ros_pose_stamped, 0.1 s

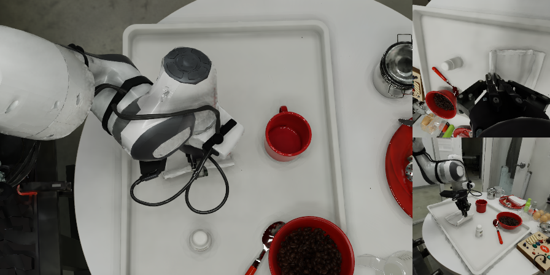R 481 80 70, -1 -22 -97, -8 97 -22, 9. Camera 467 -159 1149, 4 26 -96, 99 -13 0
pose: {position: {x: 0.4806, y: 0.0804, z: 0.0697}, orientation: {x: 0.039, y: -0.993, z: 0.112, w: 0.007}}
gripper: {position: 0.0091}

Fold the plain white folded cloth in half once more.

pose: {position: {x: 0.4813, y: 0.1021, z: 0.1010}, orientation: {x: 0.019, y: -0.986, z: 0.164, w: -0.002}}
gripper: {position: 0.0001}
